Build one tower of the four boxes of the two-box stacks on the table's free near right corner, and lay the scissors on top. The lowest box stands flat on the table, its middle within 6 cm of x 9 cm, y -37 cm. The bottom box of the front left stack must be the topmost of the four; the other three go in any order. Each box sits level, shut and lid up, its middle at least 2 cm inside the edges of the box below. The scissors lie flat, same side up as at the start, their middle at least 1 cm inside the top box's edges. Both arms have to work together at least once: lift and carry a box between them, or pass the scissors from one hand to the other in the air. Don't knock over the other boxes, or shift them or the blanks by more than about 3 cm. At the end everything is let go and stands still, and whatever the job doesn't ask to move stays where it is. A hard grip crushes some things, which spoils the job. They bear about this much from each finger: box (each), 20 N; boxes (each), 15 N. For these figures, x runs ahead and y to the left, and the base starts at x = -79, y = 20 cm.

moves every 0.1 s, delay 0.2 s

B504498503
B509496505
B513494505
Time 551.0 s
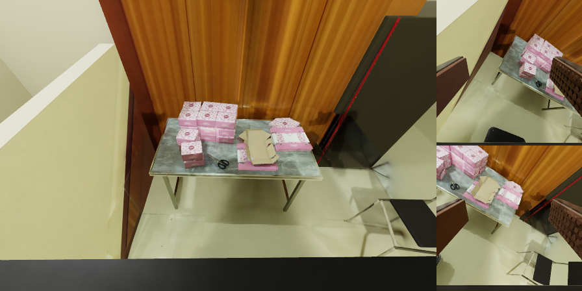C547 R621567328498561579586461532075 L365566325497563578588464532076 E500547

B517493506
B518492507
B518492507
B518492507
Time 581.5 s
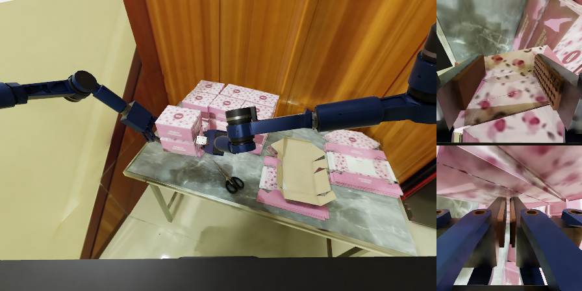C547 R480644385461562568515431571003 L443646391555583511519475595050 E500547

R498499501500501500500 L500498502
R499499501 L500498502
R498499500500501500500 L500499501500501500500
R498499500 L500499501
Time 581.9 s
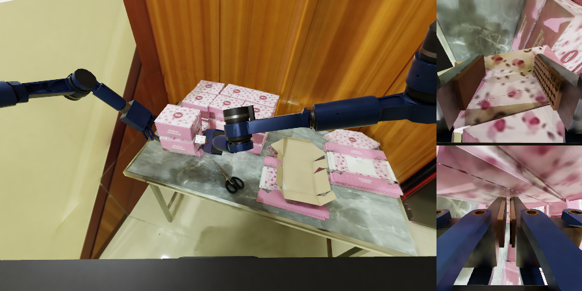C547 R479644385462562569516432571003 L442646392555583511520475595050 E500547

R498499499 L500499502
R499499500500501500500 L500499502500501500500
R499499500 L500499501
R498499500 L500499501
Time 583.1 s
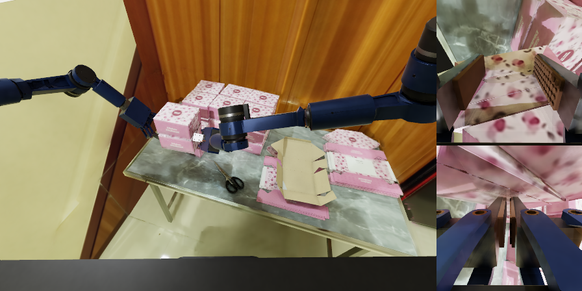C547 R478642386464562570518431570003 L441645394555583509522475594050 E500547

B503503496
B506507492
B509510489
B511513487
B512514486
B512515486
B512515486
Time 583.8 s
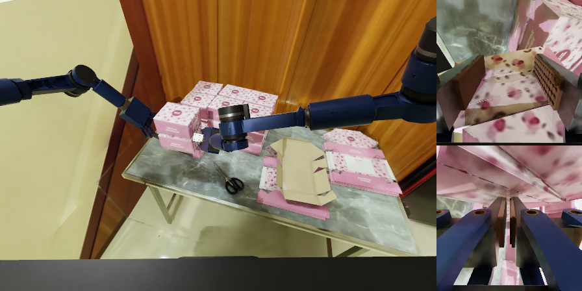C547 R478642386464562570518431570003 L441645394555583509522475594050 E500547

B512515485
B512515485
B512515486
B512515486
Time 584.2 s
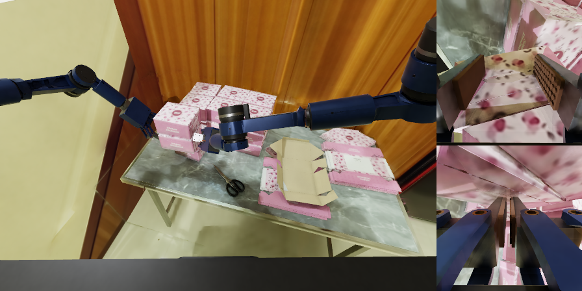C547 R478642386464562570518431570003 L441645394555583509522475594050 E500547

B512515486
B512515486
B512515485
B512515485
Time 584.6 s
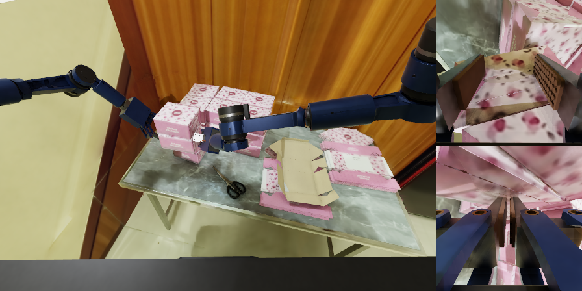C547 R478642386464562570518431570003 L441645394555583509522475594050 E500547

B512515485
B512515486
B512515486
B512515486
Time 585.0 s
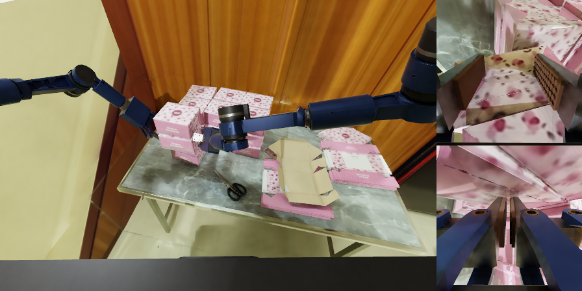C547 R478642386464562570518431570003 L441645394555583509522475594050 E500547

B512515486
B512515485
B511514485
B511514486
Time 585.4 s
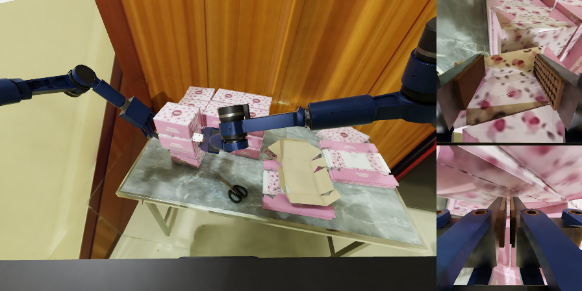C547 R478642386464562570518431570003 L441645394555583509522475594050 E500547

B511514486
B512515486
B512515485
B512515485
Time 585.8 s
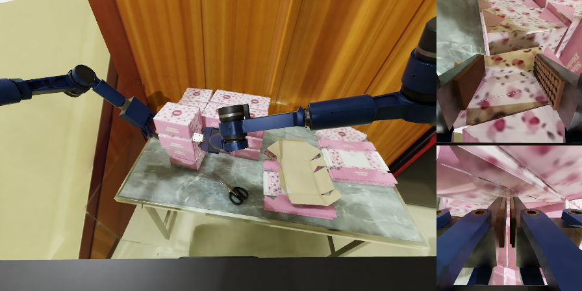C547 R478642386464562570518431570003 L441645394555583509522475594050 E500547

B512515486
B512515486
B512515486
B509511489
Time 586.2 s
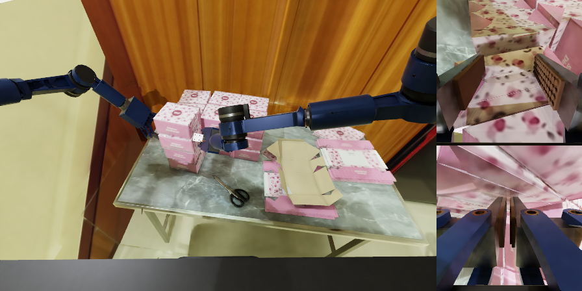C547 R478642386464562570518431570003 L441645394555583509522475594050 E500547

B506508493
B503504497
hold
hold
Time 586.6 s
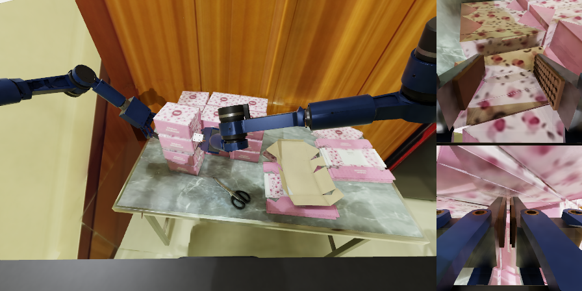C547 R478642386464562570518431570003 L441645394555583509522475594050 E500547

hold
R498505499 L500505499
R496510499 L499510499500501500500
R496511498 L499510498
R498506498 L500506499
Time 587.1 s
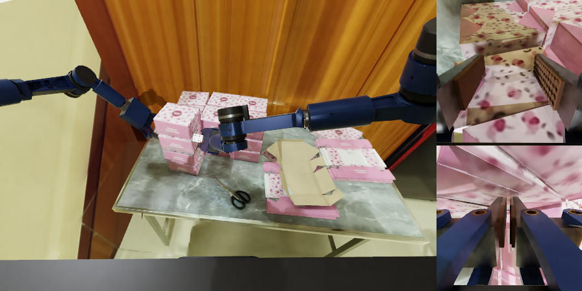C547 R477645386464562570518431570003 L440647394555583509523475594050 E500547

R499506498 L501506499
R499508499 L501507499
R499507499 L501506499
R502503499 L498503500
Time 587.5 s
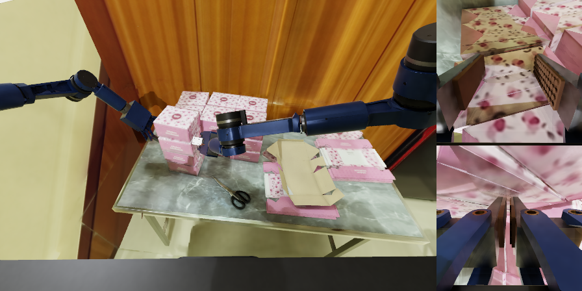C547 R477648386464562570518431570003 L440650394555583509523475594050 E500547

R503500498 L496500500
R503500498 L496499500
R503500499 L496500501
R503500500 L496500501
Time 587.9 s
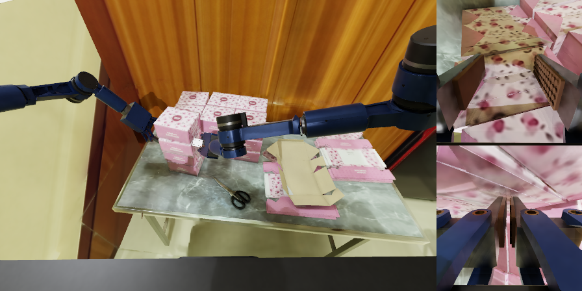C547 R477648385463562570518431571003 L440650393555583508524475594050 E500547

R504499499 L496500501
R504499499 L496499501
R503500500 L497499501
R503500499 L497500501
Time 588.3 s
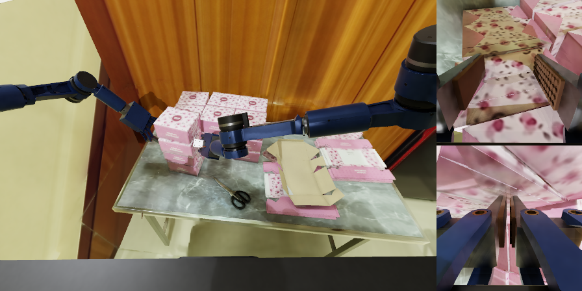C547 R478647384463562569518432571003 L439650394555583508524475594050 E500547

R503499499 L497500500
R503500500 L497500500
R502500500
R505497499 L496497501
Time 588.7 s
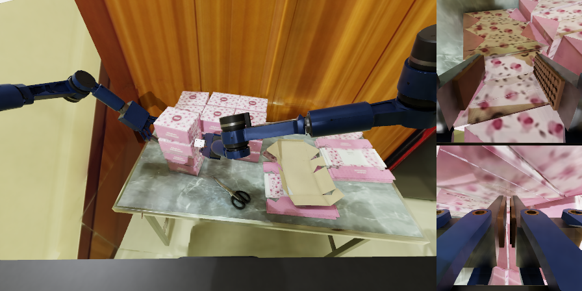C547 R479647384463562569518431571003 L438649394556583508524475594050 E500547

R507494498 L493494502
R505496500 L495496502
L498499501
hold
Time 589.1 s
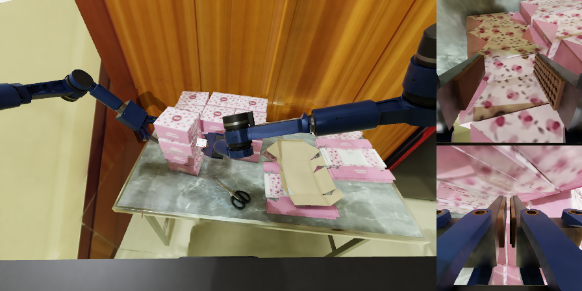C547 R481646384463562570518431570003 L436649394555583508523476594050 E500547

hold
R500507500495500501540 L499505500501500501460
R500513500491500502540 L498510500501499502460
R501514502491501503535 L498512500500499502469
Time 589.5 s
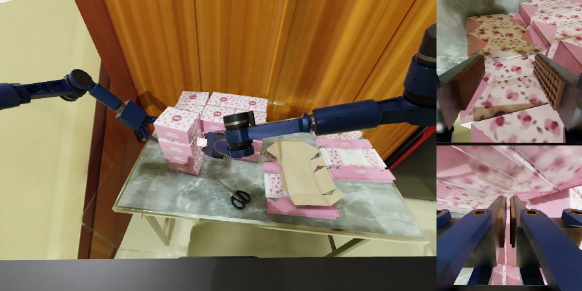C547 R481647383462564567518434573015 L436649395555583508523475594038 E500547

R501509502495501502517 L499508500500500502489
R501509501495501501506 L499508500
R500513501492500502500 L499511500501500502500
R501514502491500502500 L498512500501500503500
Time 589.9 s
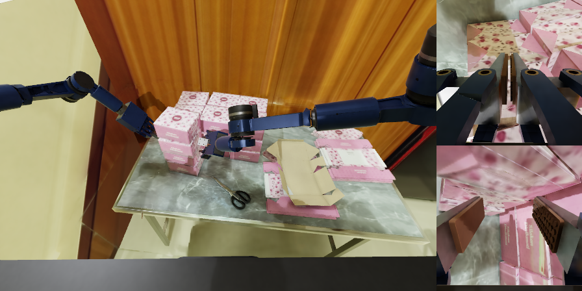C547 R481652384461569561521443579049 L435652395553584509523475594002 E500547

R501509501494501501500 L499508500
R500509502494501502500 L501508500500499501500
R498512501492500502500 L500511501500499502500
R499513502492501502500 L500511500
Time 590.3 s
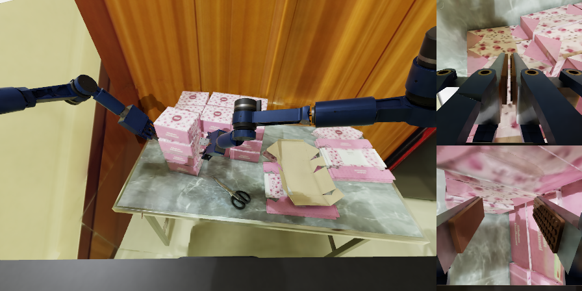C547 R481657385459575551523454586049 L435657396550586511524475594002 E500547

R499509502494500502500 L501508500500500501500
R499509501495500501500 L502508500501500502500
R498509502494501501500 L502508500
R498507501495501501500 L501505500500500501500
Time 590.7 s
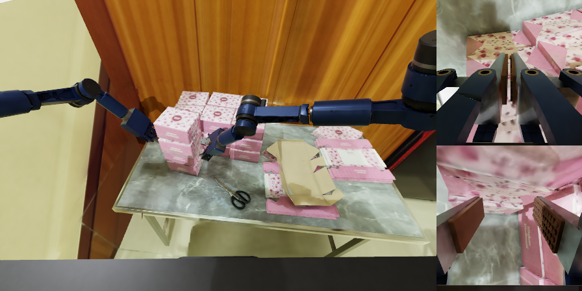C547 R480661386457578545524462589049 L434660396548587512524474594002 E500547

R498506501496500501500 L501505501
R497507500496500502500 L502506501500499501500
R498507501496501502500 L502506500
R499504501 L502503499500500501500
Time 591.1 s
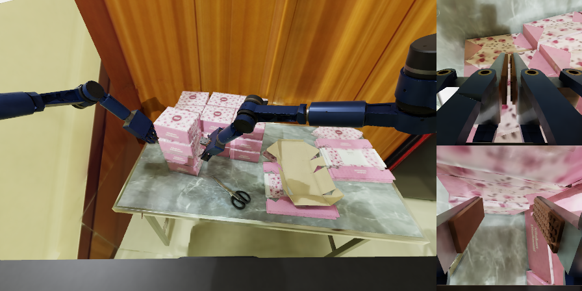C547 R479664386455581539525469592049 L436663396546588512524475594002 E500547

R498503501498500500500 L502503499
R497504501497500500500 L503504500
R497504501 L503504500
R497504500498500501500 L503503500501500501500
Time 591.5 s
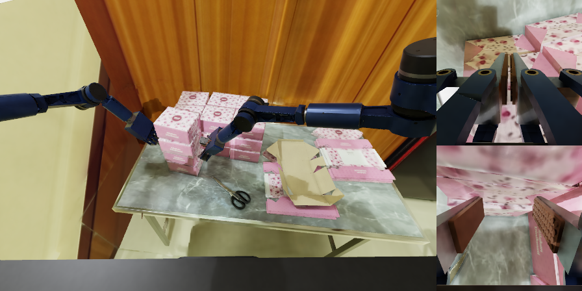C547 R478665387455582536525473593049 L437664396546588512524475594002 E500547

R497503501 L502503500
R498503501 L502502500
R498502500 L503501499
R498501500 L503501499
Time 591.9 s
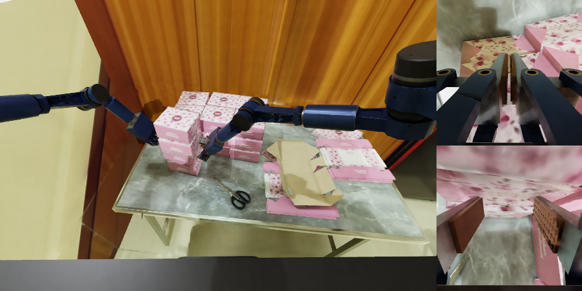C547 R478666387455582535525474593049 L437665396545589512524475594002 E500547

R498500500 L502500499
R498500501 L502500499
R498501501 L502500500
R498501500 L502500500
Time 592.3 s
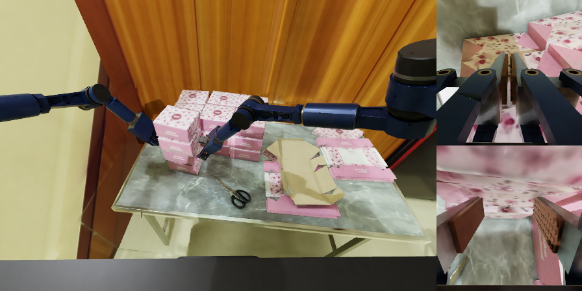C547 R477664387454582535525474593049 L438664395545589512524475594002 E500547

R498500501 L502501500
R498500501 L502500499
R498500500 L502500499
R498501500 L502501500
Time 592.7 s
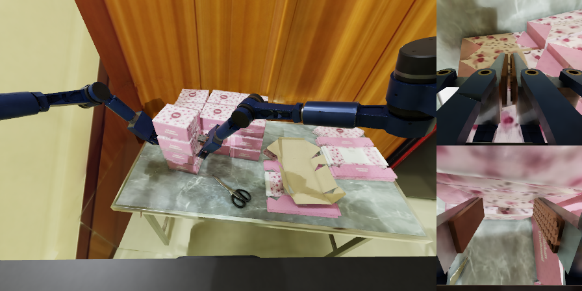C547 R476662387455582535525474593049 L439661395545589512524475594002 E500547

R498500501 L502500500
R498500501 L503500499
R498501500 L502501500
hold
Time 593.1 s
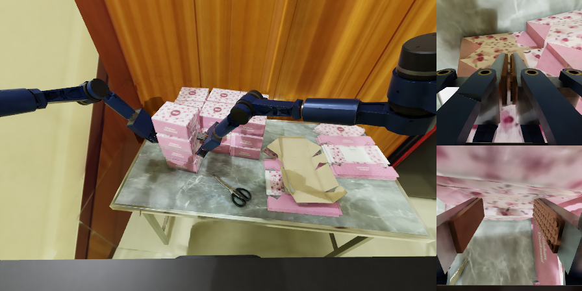C547 R476660388455582535525474593049 L439660395544589513524475594002 E500547

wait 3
R499494495 L500494494
R499488489 L500488489
R504481489500497500500 L504481485500497500500
R509476489500494500500 L508477482500494500500
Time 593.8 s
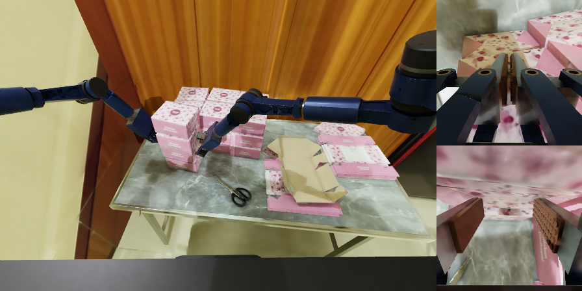C547 R476658385455582535525474593049 L439657393544589513524475594002 E500547

R512477493500492501500 L511477482500493500500
R515479497501491501500 L513478483500491500500
R516480497500491500500 L514479484500491500500
R516479497500490500500 L514479484500492500500
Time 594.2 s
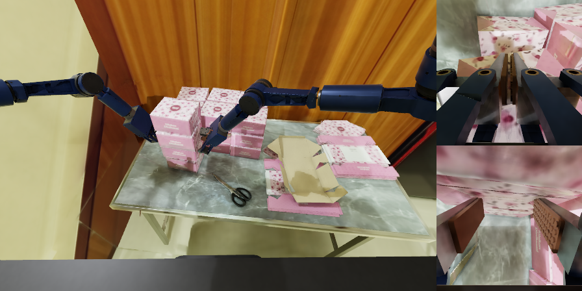C547 R482647382450582528513475596049 L444647384541589518510476597002 E500547

R515480497500491500500 L515479485501491500500
R515480497500491500500 L515480485501491500500
R514480497500490500500 L516480484500491500500
R514480497500491500500 L516479484501491500500
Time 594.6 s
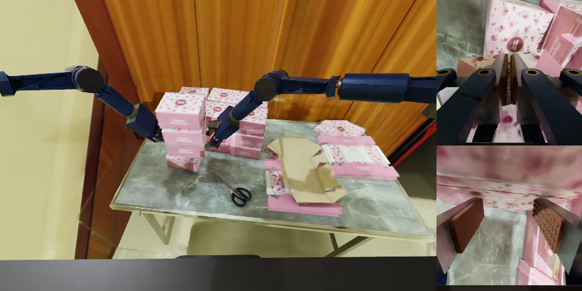C547 R487639380447582521500475597050 L450639378539589523498476597003 E500547

R512484497500493500500 L513482487501493499500
R509487498500494500500 L511486490500495499500
R504493499500497501500 L506493495
L502498499
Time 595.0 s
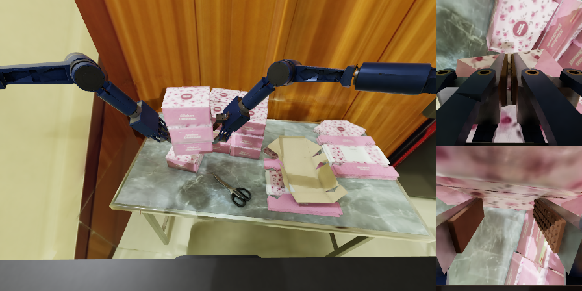C547 R493632379445582515488475596050 L455631373536589528486476596003 E500547

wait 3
B500496494
B500491489
B500487484
B500483481
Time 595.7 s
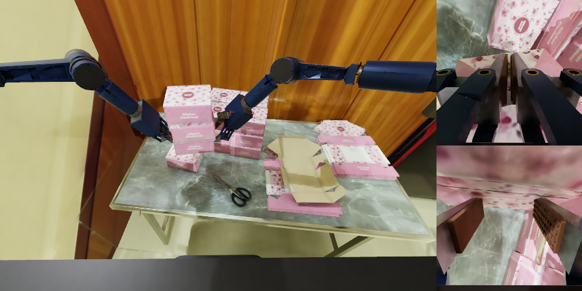C547 R493631379445582515488475596050 L456631372536589528486476596003 E500547

B500481480
B500481480
B500481480
B500481480
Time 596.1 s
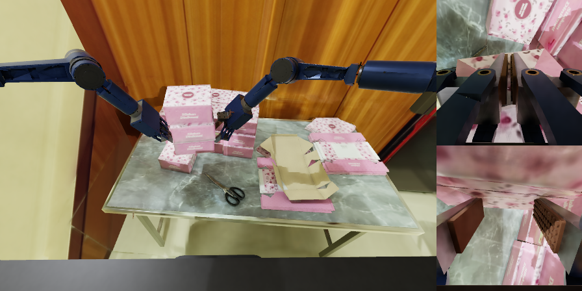C547 R493631379445582515488475596050 L456631372536589528486476596003 E500547

B500481480
B500481480
B499481480
B499481480
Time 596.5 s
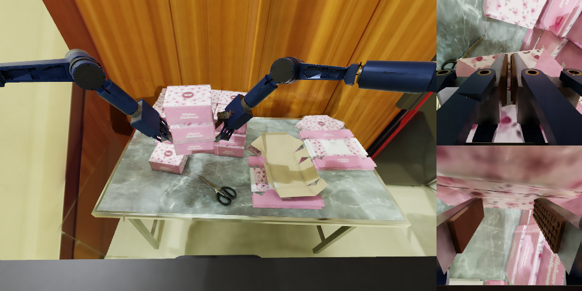C547 R493631379445582515488475596050 L456631372536589528486476596003 E500547

B499481480
B499481480
B499481480
B499481480
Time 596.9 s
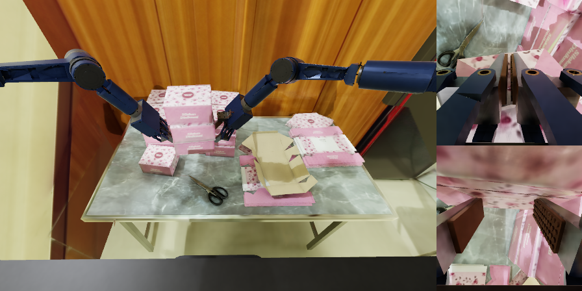C547 R493631379445582515488475596050 L456631372536589528486476596003 E500547

B499481480
B499481480
B498481480
B498481480
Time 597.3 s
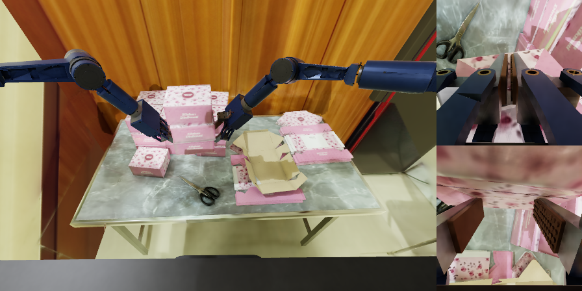C547 R493631379445582515488475596050 L456631372536589528486476596003 E500547

B498481480
B499481480
B499481480
B499481480
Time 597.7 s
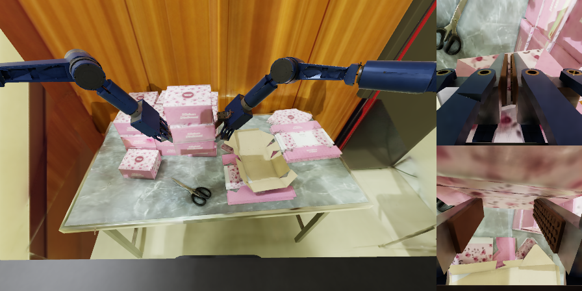C547 R493631379445582515488475596050 L456631372536589528486476596003 E500547

B498481480
B498481480
B498481480
B499481481
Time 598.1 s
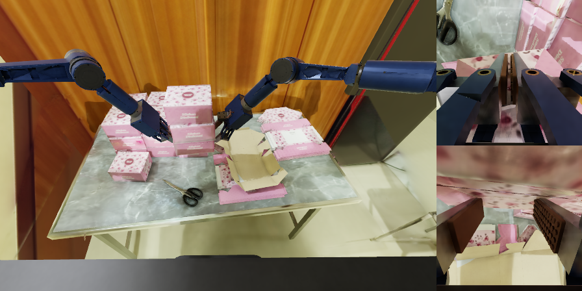C547 R493631379445582515488475596050 L456631372536589528486476596003 E500547

B499481481
B499481480
B499481480
B498481480
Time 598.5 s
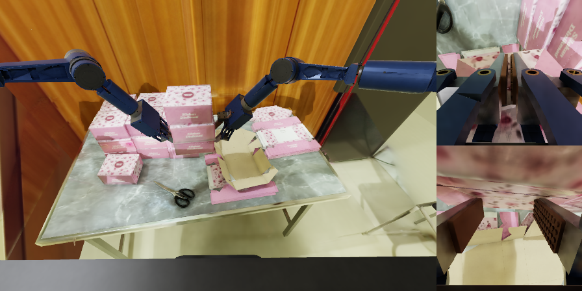C547 R493631379445582515488475596050 L456631372536589528486476596003 E500547

B498481480
B498481480
B499481480
B499481480
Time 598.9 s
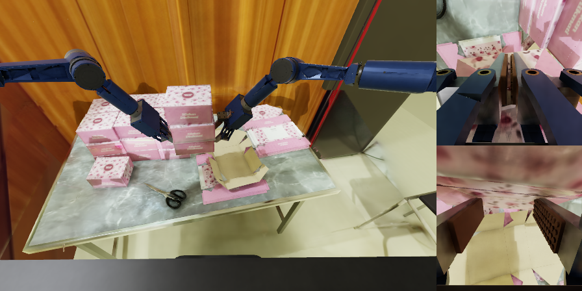C547 R493631379445582515488475596050 L456631372536589528486476596003 E500547

B499481480
B499481480
B499481480
B499481480
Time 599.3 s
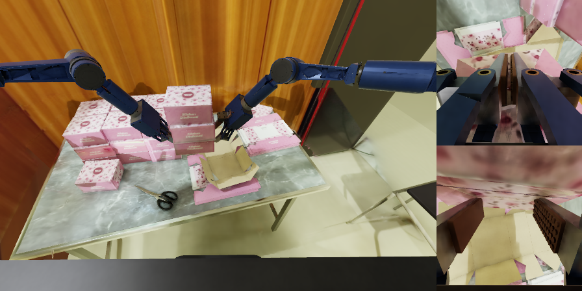C547 R493631379445582515488475596050 L456631372536589528486476596003 E500547

B499481480
B499481480
B498481480
B498481480
